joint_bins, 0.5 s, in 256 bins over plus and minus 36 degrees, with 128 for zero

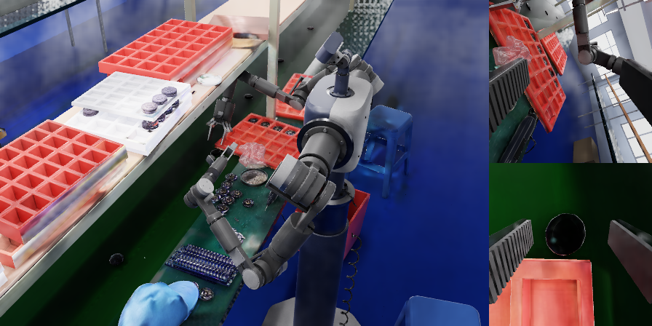R joints -48 64 83 -65 56 102 -79, 610 -320 64, 8 49 -87, 99 -14 1, 63. L joints 65 88 -67 -101 -85 68 -10, 392 -2 253, 2 -100 -4, -46 -4 89, 73. Camera -258 1455 1289, 31 -76 -56, -93 -38 0

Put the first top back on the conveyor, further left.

128 128 128 128 128 128 128 223 90 131 220 119 220 194 212 254
